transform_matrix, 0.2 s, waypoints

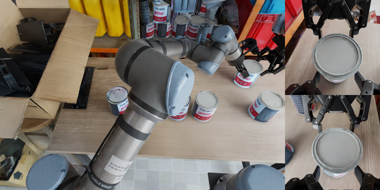R 579 -524 81, -13 60 -79, 98 21 0, 76. L 561 -445 82, 13 -60 -79, -98 -21 0, 76. Camera -109 4 754, 60 6 -80, 6 -100 -3
right matrix: -0.166 0.977 -0.134 0.579 0.770 0.213 0.602 -0.524 0.617 -0.003 -0.787 0.081; gripper: 0.076
left matrix: 0.173 -0.977 0.128 0.561 -0.772 -0.215 -0.598 -0.445 0.612 0.005 -0.791 0.082; gripper: 0.076

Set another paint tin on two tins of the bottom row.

right matrix: -0.166 0.976 -0.138 0.579 0.765 0.216 0.607 -0.518 0.622 -0.005 -0.783 0.092
left matrix: 0.162 -0.978 0.130 0.560 -0.765 -0.207 -0.609 -0.449 0.623 -0.001 -0.782 0.097
